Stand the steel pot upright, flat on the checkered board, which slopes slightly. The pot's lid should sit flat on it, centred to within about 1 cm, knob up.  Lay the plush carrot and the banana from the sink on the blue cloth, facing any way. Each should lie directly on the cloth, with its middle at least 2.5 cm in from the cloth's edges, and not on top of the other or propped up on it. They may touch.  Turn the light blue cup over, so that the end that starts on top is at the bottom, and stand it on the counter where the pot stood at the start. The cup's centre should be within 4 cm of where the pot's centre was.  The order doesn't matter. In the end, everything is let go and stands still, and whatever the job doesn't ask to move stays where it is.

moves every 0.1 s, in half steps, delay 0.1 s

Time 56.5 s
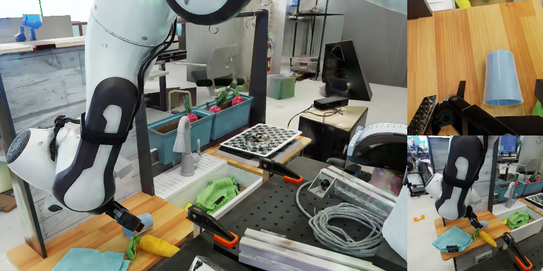C522 R456629423543578545571501429080e505491365

R539540516504502491500
R541540510502502490500
R535540505502502492500
R523532502
R510518498
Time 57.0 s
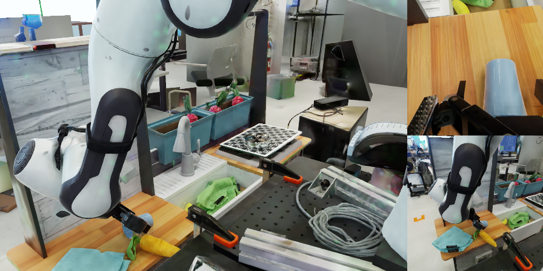C522 R461634426547575546570500429080e505495366

R499502497
R495492496
R495490496
R500492496
R503494497
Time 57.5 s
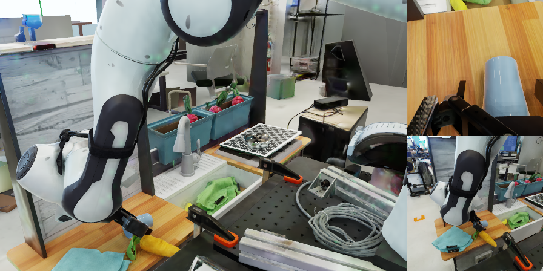C522 R460635426547576546570500429080e505497368

R505494498
R505494498
R505494498
R505496498
R505496498
R505498498
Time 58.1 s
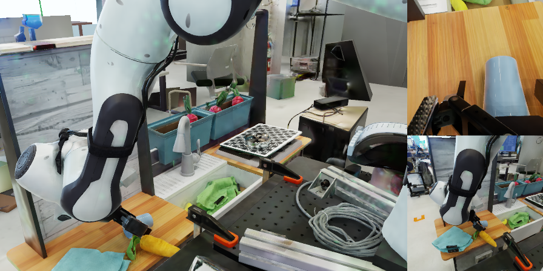C522 R460635426547576546570500428080e505496367

R505498498
hold
hold
hold
hold
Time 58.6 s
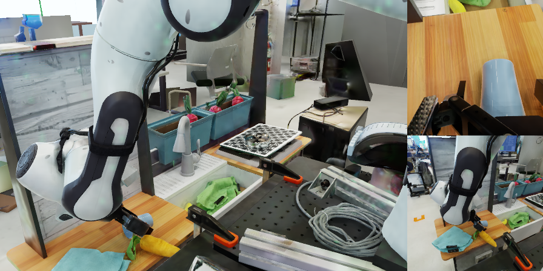C522 R461634425547575546570500428080e505496367

R496502498499500502460
R498502499499500502460
R497502501499500502460
R497502501499500502460
R497502501499500502460
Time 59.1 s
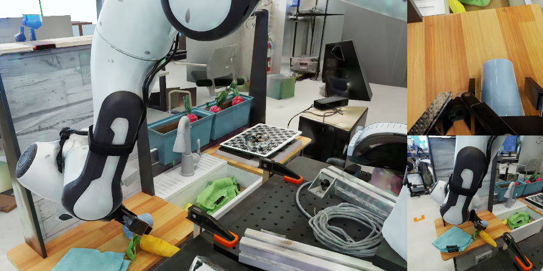C522 R461634425547575545570499428050e505495367

R497500501499500502460
R497500501499500502460
R500500500500500500460
R497488501496504509460
R497474503492506518490
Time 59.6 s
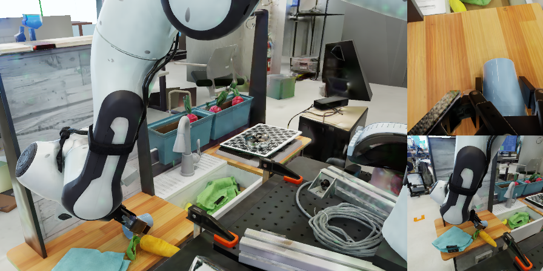C522 R460634425547576545570500428045e505494368

R493468506486512531490
R496462509481516537490
R498468508478520543490
R500478504475522546490
R499486502473524545490
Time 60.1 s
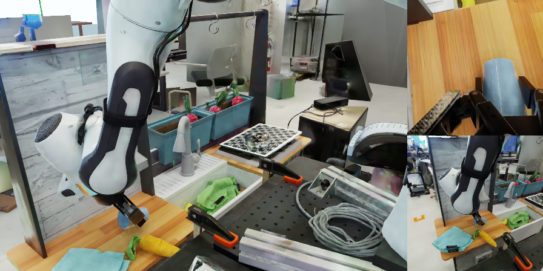C522 R456630429529589535565508425045e509484375

R498492499473524545490
R494494499473524545490
R490494502473522545490
R489494504474520543490
R490494508474518543490
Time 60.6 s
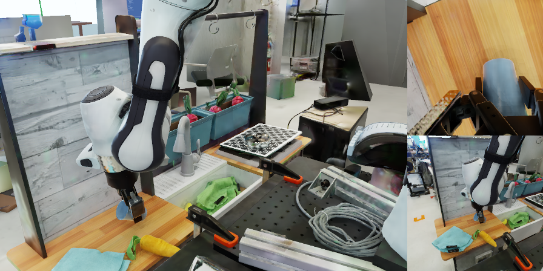C522 R454629430504598518551513415045e517476388

R489494510475518544490
R490494513475518544490
R489496515475518544490
R488500516475516544490
R484504519475518546490
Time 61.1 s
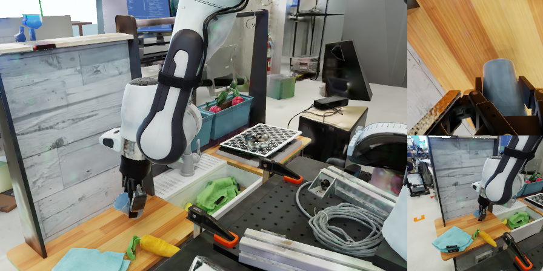C522 R452627431479598505540513409045e527476402

R484512521475518546490
R483516523475518546490
R481520522475518546490
R478520523476518546490
R478522523476518548490
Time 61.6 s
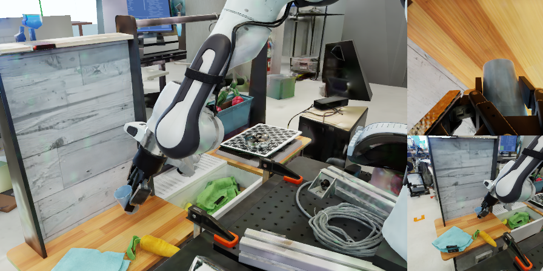C522 R449624434450587493526507404045e549487420

R480532524481516542490
R482542525484514534490
R484548526488512525490
R484552519492510516490
R486554516496506509490
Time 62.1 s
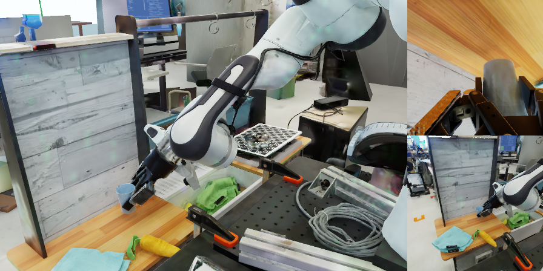C522 R447624435434574489519502402045e566502428

R489554515
R491552514
R496546514
R500542513
R502540514
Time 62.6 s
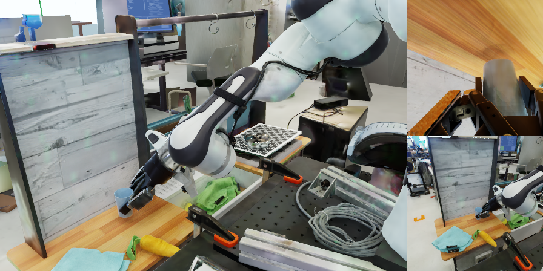C522 R445627436431571489517501401045e568510428

R503538512
R504534511
R504528506
R503518503
R501508503
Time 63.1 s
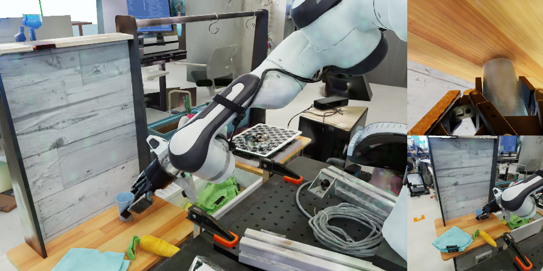C522 R446631437431571490516501401045e568514427

R502504501
R504502502
R504502500
R504502500
R504502500
R504502500
R504502500
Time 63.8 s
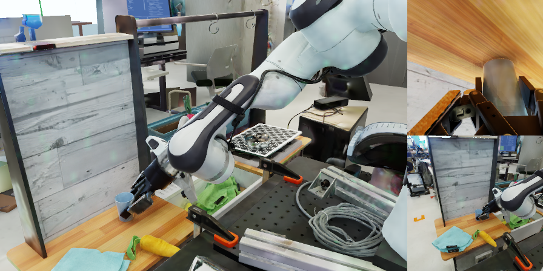C522 R445632437431572489517501401045e568514427

R504502500
R504502500
R504502500
R504502500501502498530
R504502500501502498530
R504502500501502498530
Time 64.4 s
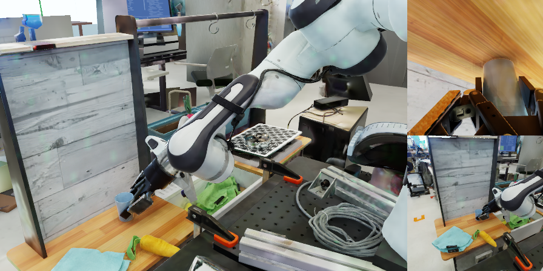C522 R446632437432572489517501402048e567514427

R500492500499502502523
R499468502498502504515
R505450503500502504506
R518430504
R531412499501498503500
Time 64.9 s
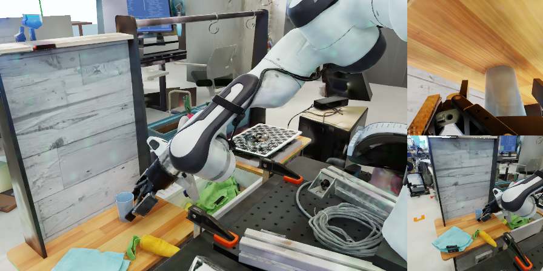C522 R447631439433574490517502401075e567510428

R547404499504492500500
R555400501509486495500
R559400501517478492500
R562404500522470486500
R564410499528462482500
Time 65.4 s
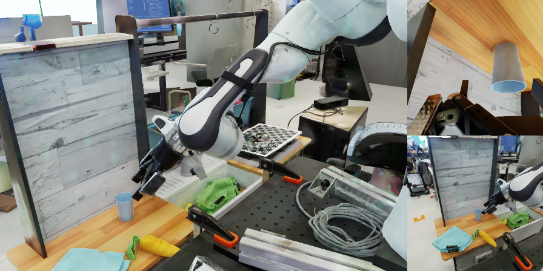C522 R453617443435576492522509403074e571495429

R566412500532458479500
R570414501533456480500
R572416502534456478500
R572420502534456478500
R572422502533456480500
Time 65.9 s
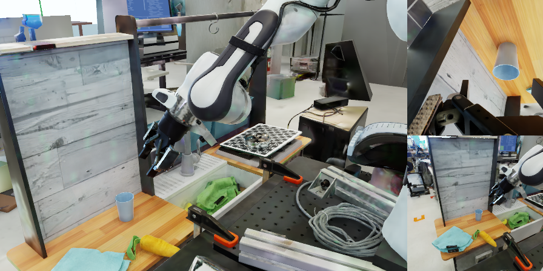C522 R461602448446584495544523413074e572475425

R565434497528460482500e533410467
R558446494523466484500
R542466486514474489500
R525480479507480494500
R514490475503486499500
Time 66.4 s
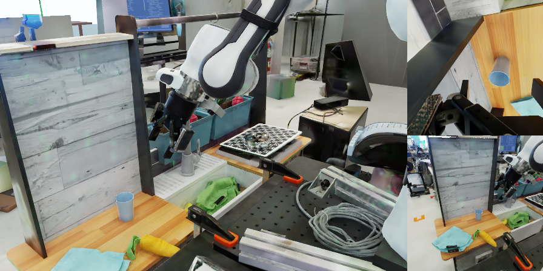C522 R469593452455589500558529424074e574462421

R508494473501488503500
R506496477499488502500
R506494478501490503500
R504494482499492502500
R503496488
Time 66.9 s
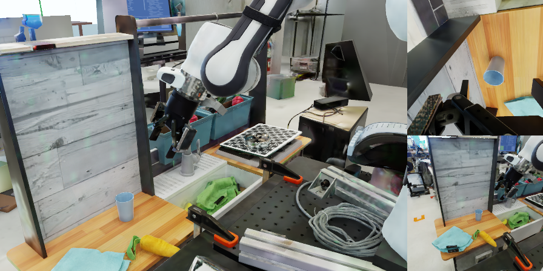C522 R470593449455589499561529427074e575461420

R499498493
hold
R496502500
R496502500
R497502503
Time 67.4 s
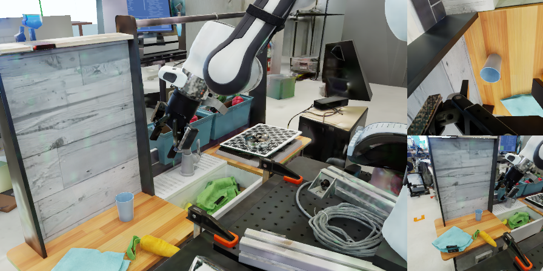C522 R470592448455589497562529428074e576461420

R497504503
R497504503
R497502503
R497502503
R497502503
R496502505e497504501
R496504505e497506503
R497508507503500499500e496510505
R497512507e495512506
R498518510505502498500e494518508
R500524513506502496500e491522509
R504532515509502495500e489524510
R503538517509504495500e486528511
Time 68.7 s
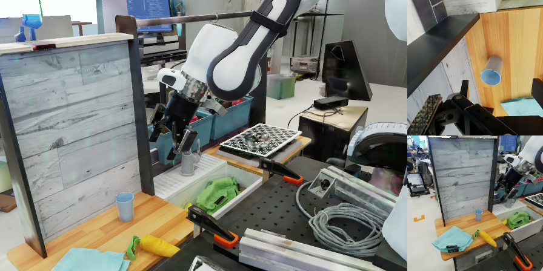C522 R470594449456590499564531429074e576463422

R503544517511504494500e483532512
R505548518511504494500e481534513
R507552519511504494500e479536512
R511556518513502495500e479538512
R513560519514502493500e479540512
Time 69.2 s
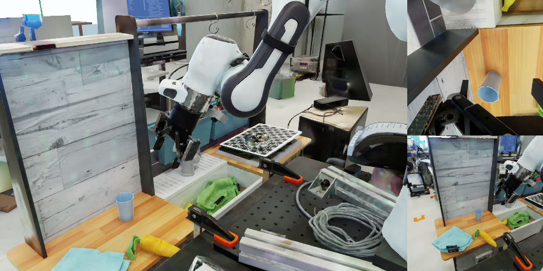C522 R473602451459591506565534432074e576469424

R518564519516502494500e477542511
R519568520515502496500e477542511
R524570520515502496500e475542511
R526570521515502496500e476542509
R528570520514500498500e476542509
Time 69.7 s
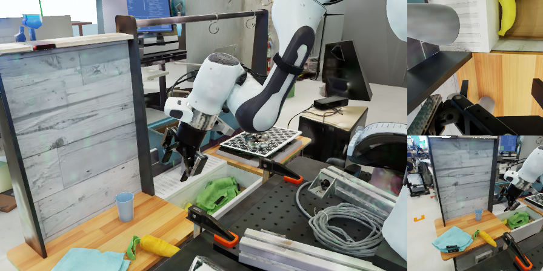C522 R479613455463592515567538436074e574476426

R528568520514500498500e475540506
R529566518513500500500e475540506
R530564516512498499500e476538504
R528560515509498500500e477534503
R527556513509498500500e477532503
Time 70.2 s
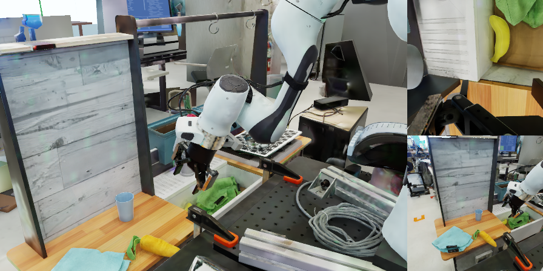C522 R487626460465590525569543442074e572483428

R524550511507498499500e478528501
R521544507506498501500e478524501
R516536503e480520500
R513528500502498501500e481514498
R506520496e483510499
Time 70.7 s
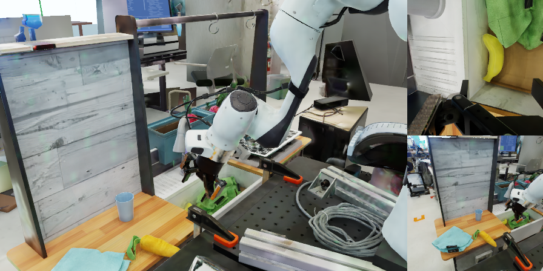C522 R491633463464589530570546445074e571487428

R502514490e486504498
R499510488
R500508487
R500506485
R500506485
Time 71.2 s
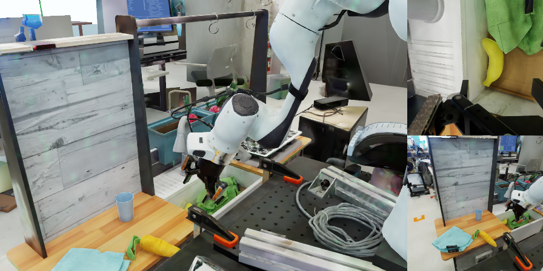C522 R492634464464588531570547446074e570489428

R500506485
R500504485
R499502488
R499498493
R502496496
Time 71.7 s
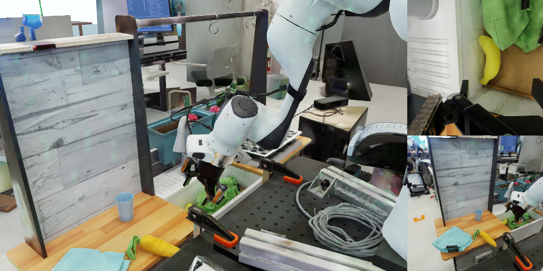C522 R492636462465589530570546445074e569489428

R503496499
R502496501
R502496501
R502496501
hold
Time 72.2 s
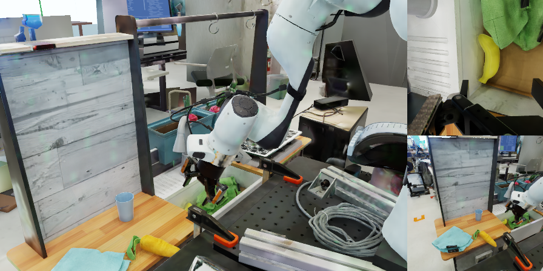C522 R492635463464589529570546445074e569489428

hold
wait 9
R496516500500500500460
R490532507500500500460
R481558513500500500462
R472582522500500500472
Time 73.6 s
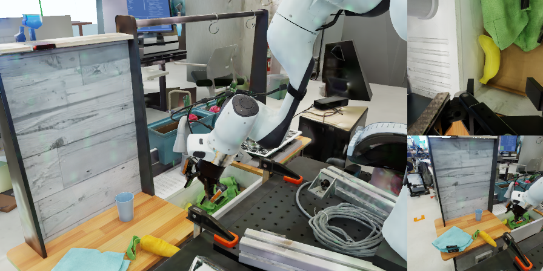C522 R492636463464589529570546445058e568490428

R466598526500498500480
R459604527500498500489e464622492
R459596523
R461588522
R469574519
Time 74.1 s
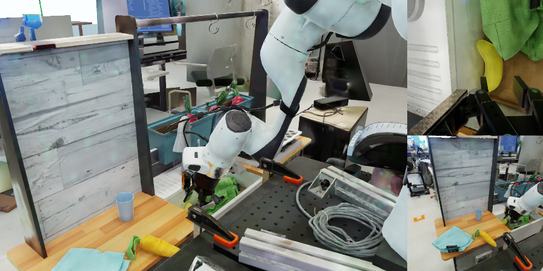C522 R489647466465589530570546445033e565501428

R475564517
R479554517
R481548513
R484542510
R485538509
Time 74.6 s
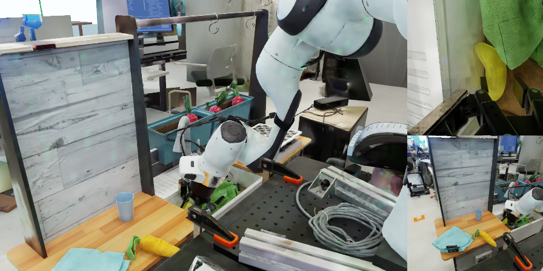C522 R486654468464589530570547445033e562510426

R487536505
R489534506
R489532504
R490530502
R490526502498500499466
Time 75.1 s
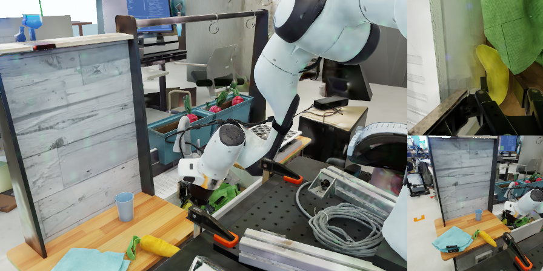C522 R485656469464588530570547445033e561513426

R493524501498500499466
R493522501498500499469
R494524499500498500475
R498508495501498498476
R501490489501500498476e497482503
